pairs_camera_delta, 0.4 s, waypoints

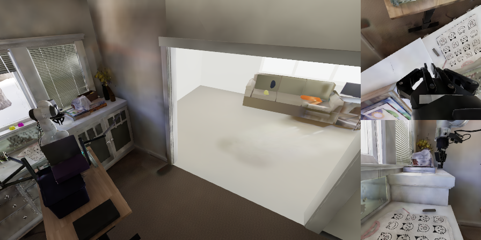R -1555 52 2206, -1 84 55, -87 27 -42, 20. Camera 1477, 0 -85 -52

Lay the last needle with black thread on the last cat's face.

position x=+109 y=-52 z=+103 rotation rx=-2.0 ry=-6.2 rz=-5.1 grip=+1
